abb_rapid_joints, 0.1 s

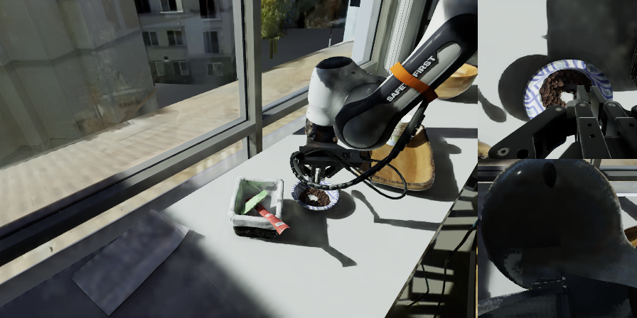R joints -11 10 6 -136 -13 150 71, 518 -51 134, 5 -9 -99, 91 42 0, 9. Camera 320 559 641, 50 -66 -56, -82 -57 -5
MoveAbsJ [-10.6,10.1,5.8,-136.0,-12.7,149.6,70.5], vmax, fine, tool0;
g_MoveTo 9.4;

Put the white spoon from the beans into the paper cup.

MoveAbsJ [-11.8,8.1,6.9,-137.3,-10.2,148.3,67.9], vmax, fine, tool0;
g_MoveTo 0.0;
